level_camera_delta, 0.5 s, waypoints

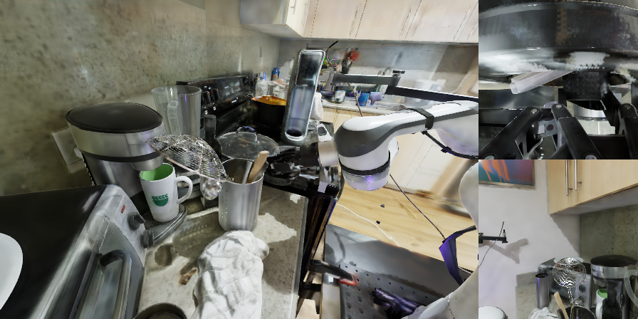R 120 337 555, -84 43 34, -39 -3 -92, 41. Camera 450, 3 51 86, 100 -5 0

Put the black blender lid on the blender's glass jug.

R459297493500499497460
